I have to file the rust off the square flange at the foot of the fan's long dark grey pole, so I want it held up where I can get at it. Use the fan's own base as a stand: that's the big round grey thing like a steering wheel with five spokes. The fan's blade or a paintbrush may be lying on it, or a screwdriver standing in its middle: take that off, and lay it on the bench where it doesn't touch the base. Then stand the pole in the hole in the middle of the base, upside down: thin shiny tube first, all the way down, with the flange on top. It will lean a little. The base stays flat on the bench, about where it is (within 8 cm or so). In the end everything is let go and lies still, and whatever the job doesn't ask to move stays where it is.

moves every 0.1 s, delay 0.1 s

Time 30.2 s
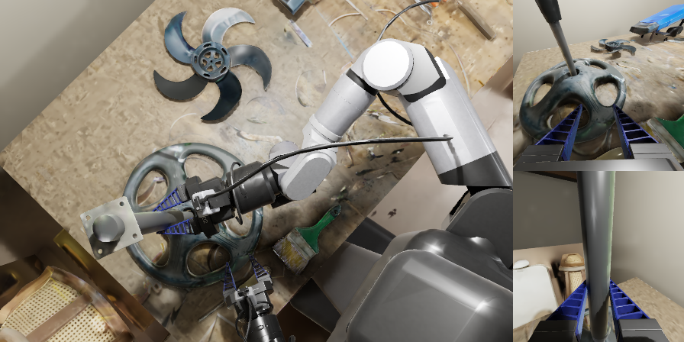C584 R452696243407501464464500593037e561659308 L491761219467540586593500535060e534698105

hold
R500506500
R500511500
R500520500
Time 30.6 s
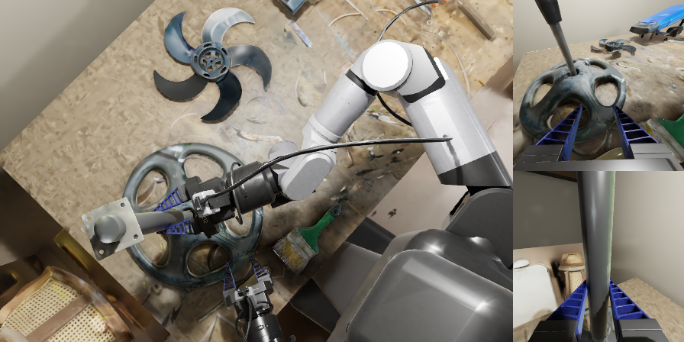C584 R452697243407501464464500593037e561660308 L491761219467540586593500535060e534698105

R500523501
R500517501
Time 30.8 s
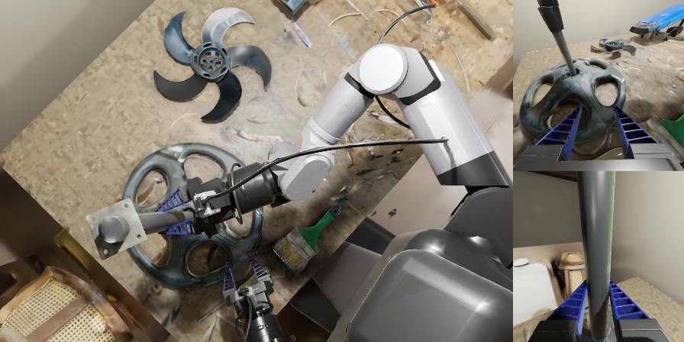C584 R452703243407501463463500593037e560663307 L491761219467540586593500535060e534698105

R500513501
R499511500e502515497
